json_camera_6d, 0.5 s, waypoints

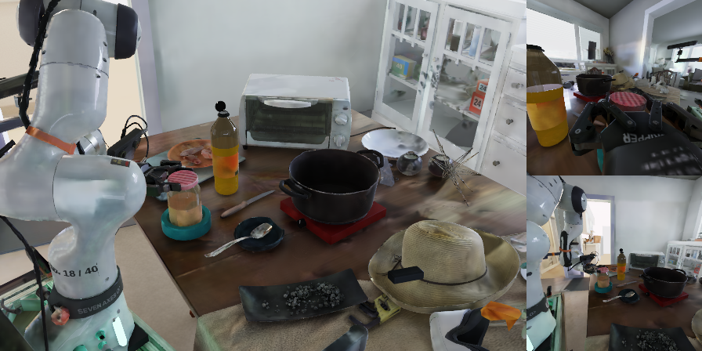R -193 9 1207, 96 7 -28, -28 48 -83, 76. Camera 763, 0 -86 -50
{"arm": {"position": [-0.193, 0.009, 1.207], "rotation": [-0.079, -0.875, -0.478, -0.276, 0.480, -0.833], "gripper": 0.076}}

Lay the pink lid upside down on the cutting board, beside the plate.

{"arm": {"position": [-0.194, -0.017, 1.194], "rotation": [-0.078, -0.868, -0.490, -0.272, 0.491, -0.827], "gripper": 0.035}}
